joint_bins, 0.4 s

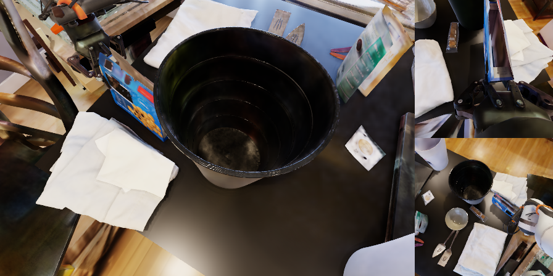R joints -12 8 -22 -150 122 161 30, 374 -269 79, 56 -9 -82, -5 -100 8, 41. Camera 808 -414 537, -29 35 -89, 75 66 2

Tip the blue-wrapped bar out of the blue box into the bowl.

127 128 128 128 127 127 129 4
